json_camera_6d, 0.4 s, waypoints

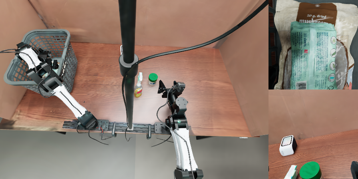R 208 -44 780, -13 -88 45, 94 3 33, 99. L -612 -164 927, -6 13 99, 100 0 6, 99. Camera 880, 2 -45 -89
{"right": {"position": [0.208, -0.044, 0.780], "rotation": [0.306, -0.468, -0.829, 0.943, 0.032, 0.331], "gripper": 0.099}, "left": {"position": [-0.612, -0.164, 0.927], "rotation": [-0.007, -0.992, 0.128, 0.998, 0.001, 0.061], "gripper": 0.099}}

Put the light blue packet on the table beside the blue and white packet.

{"right": {"position": [0.208, -0.044, 0.779], "rotation": [0.306, -0.467, -0.830, 0.943, 0.031, 0.331], "gripper": 0.099}, "left": {"position": [-0.617, -0.147, 0.969], "rotation": [0.003, -0.991, 0.135, 0.998, 0.011, 0.059], "gripper": 0.099}}
